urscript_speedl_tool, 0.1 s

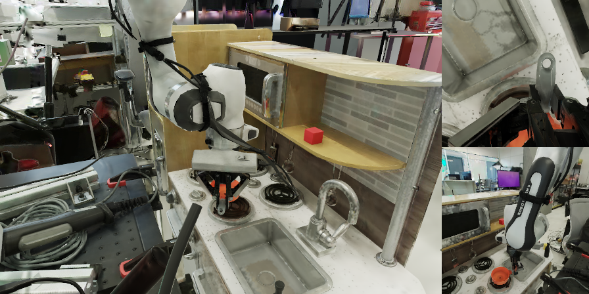R 4 461 650, -2 100 -2, -100 -2 7, 19. Camera 534, 0 42 91, 100 0 0

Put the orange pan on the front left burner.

speedl(in_tool([-0.116, 0.080, -0.004, -0.02, 0.00, 0.21]), a=5)
rq_move(255)
